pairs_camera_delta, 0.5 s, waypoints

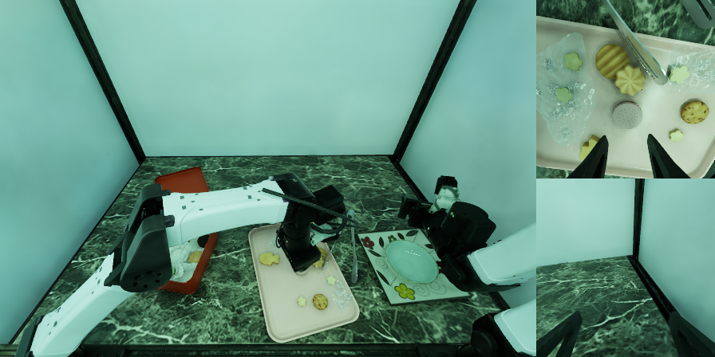R 440 61 628, 24 -51 83, 97 17 -18, 94. L 78 210 565, 12 73 68, 40 59 -70, 45. Camera 580, -1 -76 -65

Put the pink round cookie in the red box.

R: position x=+0 y=+0 z=+0 rotation rx=+0.1 ry=+0.0 rz=+0.0 | L: position x=+6 y=+18 z=+16 rotation rx=-0.1 ry=+0.4 rz=+0.2 grip=+8
